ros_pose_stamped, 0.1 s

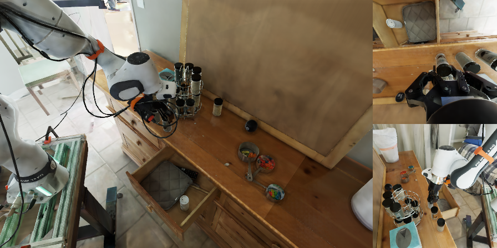R 514 151 80, 22 13 -97, -50 87 1, 49. Camera 465 -495 736, 15 66 -74, 98 -22 0
pose: {position: {x: 0.5135, y: 0.1512, z: 0.0800}, orientation: {x: -0.255, y: 0.959, z: 0.036, w: 0.122}}
gripper: {position: 0.0492}

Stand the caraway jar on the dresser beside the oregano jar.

pose: {position: {x: 0.5123, y: 0.1498, z: 0.0832}, orientation: {x: -0.260, y: 0.957, z: 0.034, w: 0.125}}
gripper: {position: 0.0595}
